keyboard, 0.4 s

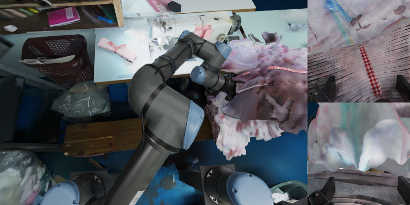R 754 741 312, -86 44 25, -24 8 -97, 88. L 489 701 362, 90 43 -4, 17 -26 95, 87. Camera 792, 3 92 38, 100 -3 0

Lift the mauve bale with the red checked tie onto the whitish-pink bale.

R> r7 L> r7
